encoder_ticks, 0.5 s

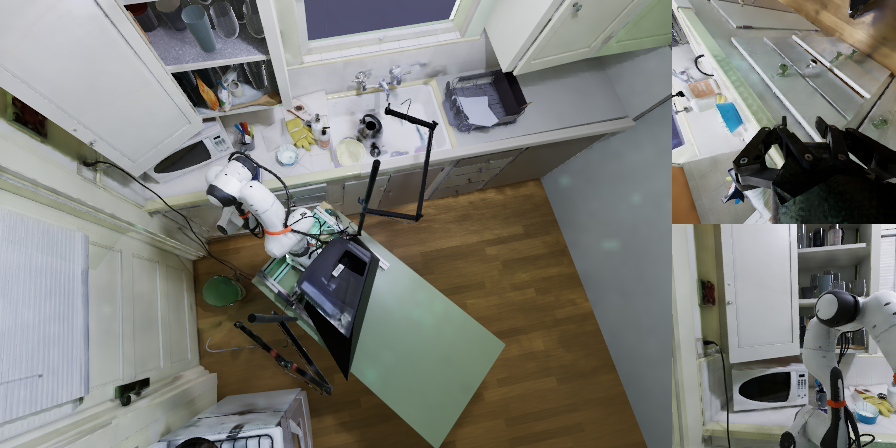R joints -1 35 14 -143 -89 119 104, 366 -75 -50, 13 -78 -61, 19 62 -76, 55. Camera -373 123 1689, 18 -21 -96, -76 -65 0
2034,2448,2203,425,1036,3408,3233,55

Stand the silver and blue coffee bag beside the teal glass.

2107,2291,2259,327,1021,3337,3016,55
